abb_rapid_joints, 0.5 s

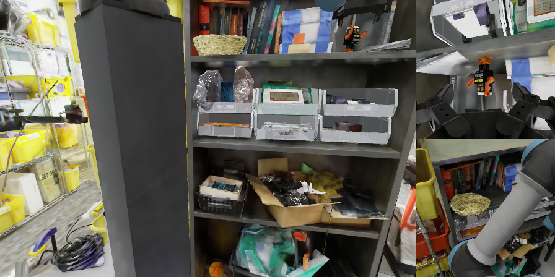R joints -224 -47 111 -201 -40 145, 689 -218 87, 87 22 -44, -24 97 0, 85. Camera -192 -392 -101, 69 67 -28, 70 -71 0
MoveAbsJ [-224.1,-47.0,111.0,-201.1,-40.2,144.6], vmax, fine, tool0;
g_MoveTo 84.8;

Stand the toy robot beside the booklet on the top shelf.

Stop;
